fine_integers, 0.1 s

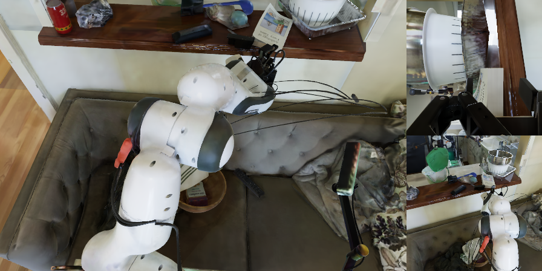R 788 -350 19, 80 -60 -3, -2 2 -100, 59. Camera -116 -158 775, 56 4 -83, 8 -100 0
78821,-35016,1911,-8359,16964,-16466,5877

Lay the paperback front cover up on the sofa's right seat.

80405,-36112,2223,-8263,16763,-16769,5908
